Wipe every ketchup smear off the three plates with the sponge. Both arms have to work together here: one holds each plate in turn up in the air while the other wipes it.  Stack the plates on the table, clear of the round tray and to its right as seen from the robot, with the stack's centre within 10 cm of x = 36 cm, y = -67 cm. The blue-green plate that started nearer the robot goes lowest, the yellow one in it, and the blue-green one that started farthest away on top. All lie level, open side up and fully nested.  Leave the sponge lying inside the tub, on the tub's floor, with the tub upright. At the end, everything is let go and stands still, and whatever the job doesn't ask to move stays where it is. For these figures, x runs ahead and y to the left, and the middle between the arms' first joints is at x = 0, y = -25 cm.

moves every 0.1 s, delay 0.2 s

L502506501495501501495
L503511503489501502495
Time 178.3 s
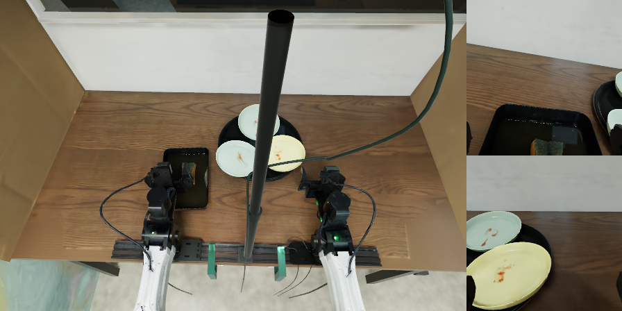C558 R570695363499512599600500501096 L447697365499513599599487503095

L505517504483502503492
L506513505481502503492
L505507506483501504492
L504507507483501505492
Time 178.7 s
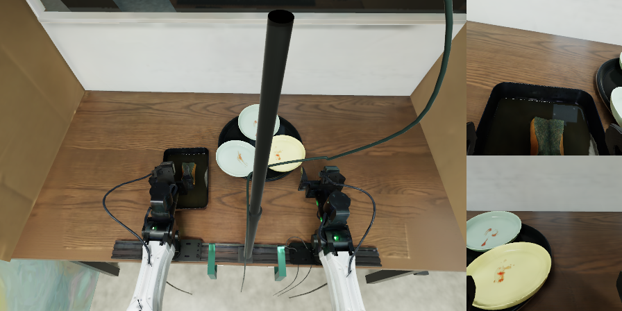C558 R570695363499512599600500501096 L449705365502532595599488502086

L503508507483501505492
L503508508483501505495
L503506508484501505500
L503503509487501505500
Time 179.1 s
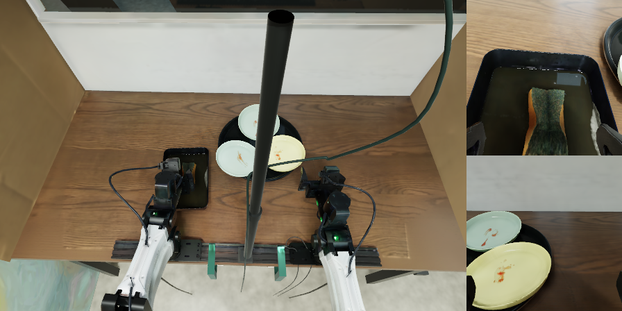C558 R570695363499512599600500501096 L451712366503554584600492502076

L502500509490501505500
L500495508495501504500
L500495508496500503500
L501495508496500503500
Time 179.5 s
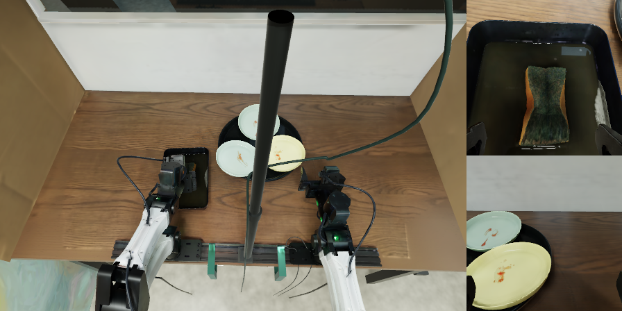C558 R570695363499512599600500501096 L452716366502568574600496501075

L501497508495501503500
L501497508494501503500
L501497509495501503500
L501494509498501502500
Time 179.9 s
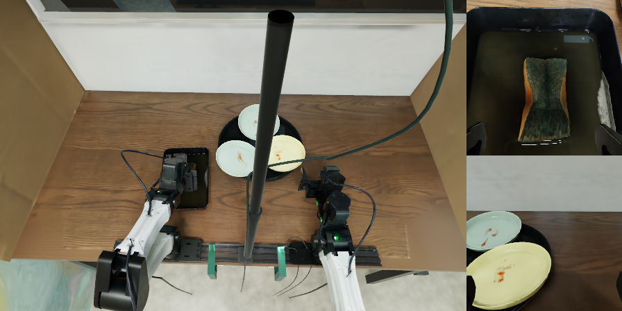C558 R570695363499512599600500501096 L453719366501574567600498501075

L501492508
L501490507
L501489508
L500489508
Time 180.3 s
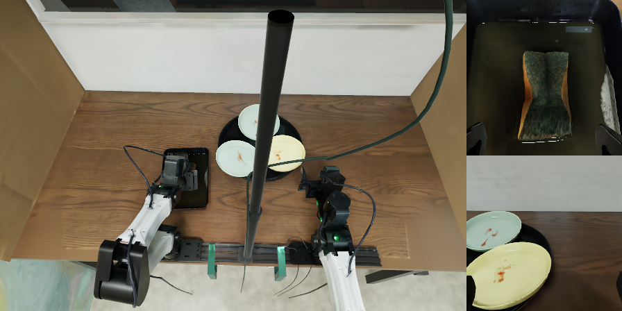C558 R570695363499512599600500501096 L453720367501576565600499500075

L500489508
L500492505
L500496503
hold
hold
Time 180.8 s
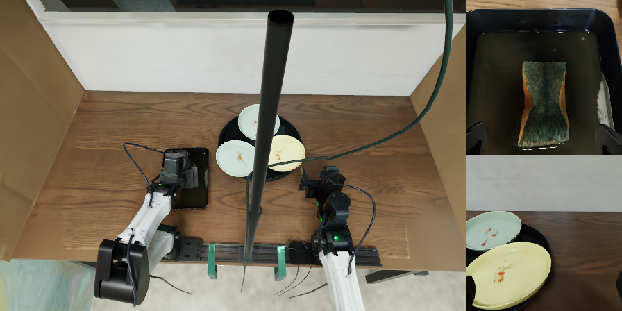C558 R570695363499512599600500501096 L453717368501575566600499499075

hold
hold
R495503502495501503460 L500513500500498501500
R490506504491502505460 L501527501500496501500
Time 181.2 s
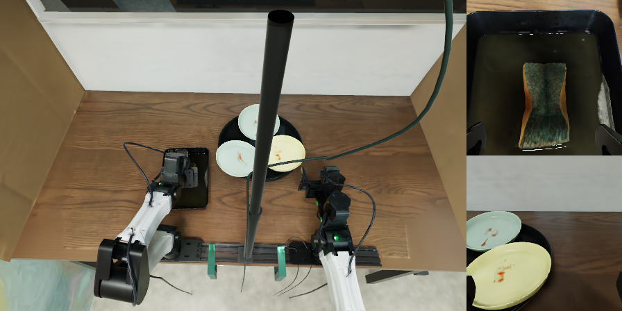C558 R570695363499512599600500501096 L453717369500575566600500500075

R486507506485504509460 L500538498498496500500
R487497508485508512475 L496547490495495500500
R488492510485510514487 L496540489496495500500
R488495511484512515500 L497536489496496499500
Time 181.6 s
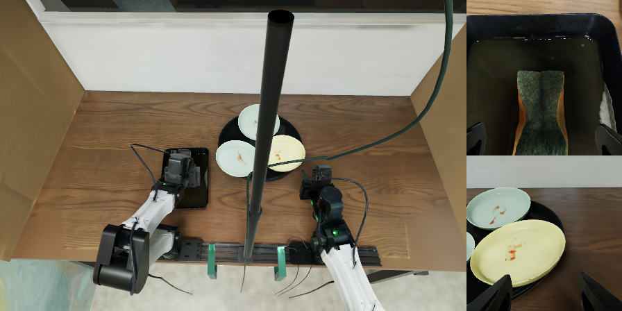C558 R563702364495531595600505504035 L454724372499573568600501500075

R487497511484512515500 L497531490497497499500
R484497512484511516500 L496531490496498499500
R482496513484511517500 L496524489496498499500
R480496513484510517500 L497517488496498499500
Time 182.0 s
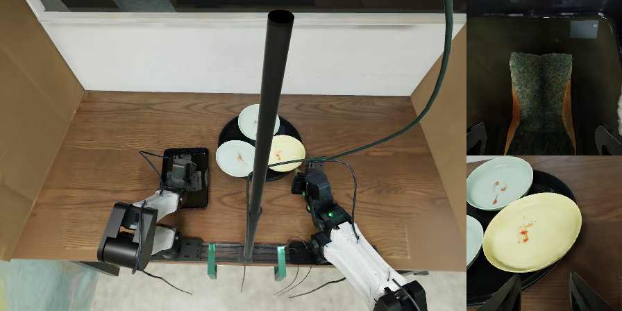C558 R557706367497554584598517493033 L454733372498574567600502502075

R477497513484509517500 L498511489497498499500
R474498513484508518500 L497510490
R471498513483507519500 L497510490498498499500
R470499513482506519500 L497510490498498499500
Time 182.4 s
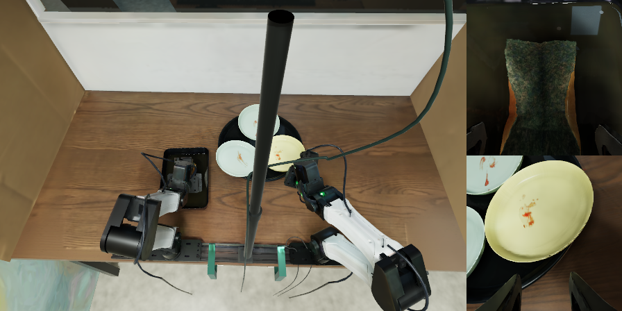C558 R553709369497570572595525480033 L454734371497575567600502502075

R468499513482506519500 L498507492498498499495
R468500513482506519500 L498504496499499499495
R469501513482506518500 L499501499500499499492
R470501513481506518500 L500501499500500500492
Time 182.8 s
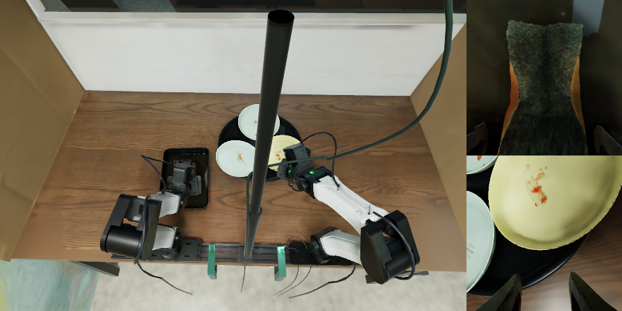C558 R545714372489584554589532469033 L454736369497576565600501503071

R470501513481506518500 L500501499500500500492
R469502513481506518500 L500501499500500500492
R477498510487505514500 L500501499500500500492
R479498509488504513500 L500501499499500500492
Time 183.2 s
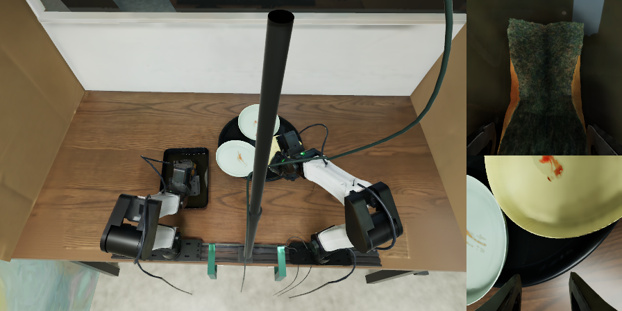C558 R538717375479591535582535456033 L454736369497575566600501503059

R480497509488504512500 L500501499499500500492
R480499511488504511500 L500500500500501500492
R485497509492503509500 L500501499500501500492
R487496509494503508500 L500501499500501500492
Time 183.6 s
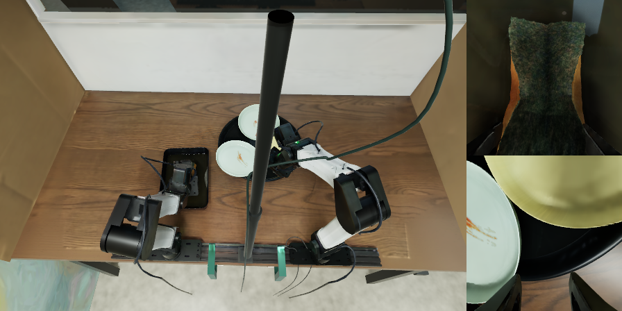C558 R532720376470593521577536447033 L454736369497575566600501503050

R488496509494503507500 L500501499499500500495
R487498509493503507500 L500501499499500500495
R488498508493503507500 L500500500500500500506
R488498508493503507500
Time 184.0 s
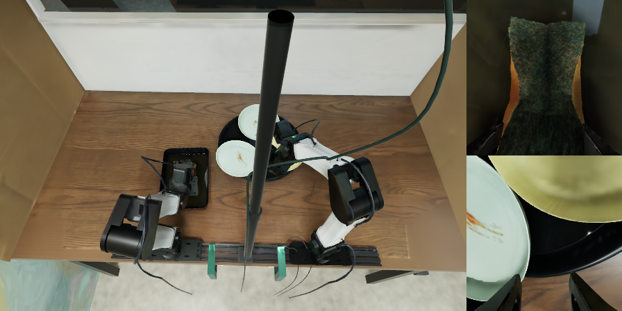C558 R529720377466593515574536443033 L454736369497575566600501503050

R489497509494502506500
R491496508496502505500
R494495507498502504500
R496495507499501503500
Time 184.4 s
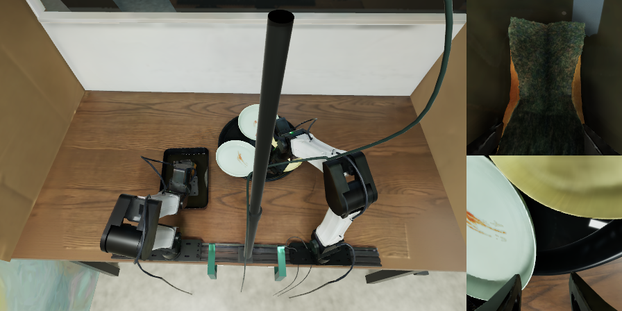C558 R527721377463592510572535440033 L454736369497575566600501503050

R496495507
R497495507
R497496507
R498497505
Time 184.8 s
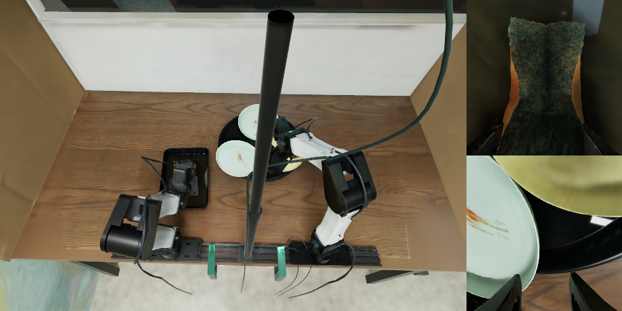C558 R527721378461592509571536439033 L454736369497575566600501503050

R499498503
hold
hold
hold
